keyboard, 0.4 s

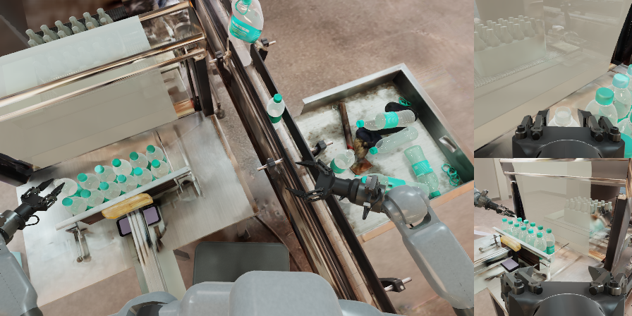R 168 839 272, -84 40 37, 40 0 92, 89. L -658 1020 304, 28 48 83, 95 0 -32, 47. Camera 1228, 0 93 37, 100 0 0

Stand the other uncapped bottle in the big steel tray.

L> d1 r1 w1 x47
